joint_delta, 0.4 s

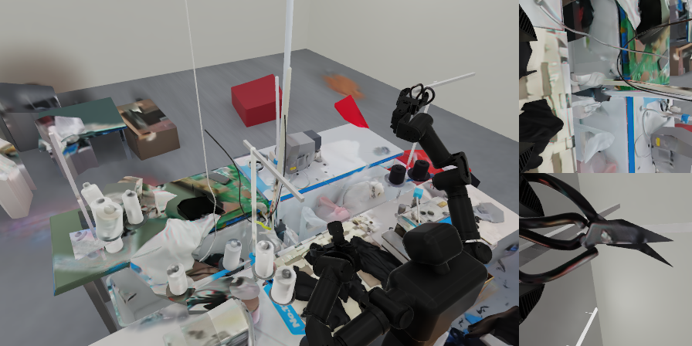R joints 45 -159 -102 -41 98 -45 85, 563 -438 761, 36 -91 21, 93 36 0, 68. L joints 17 86 55 -150 154 37 72, 368 226 291, 80 -13 -59, -15 -99 2, 94. Camera -289 914 1371, 69 -40 -61, -51 -86 0

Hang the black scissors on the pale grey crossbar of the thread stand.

R499521504513505501471459
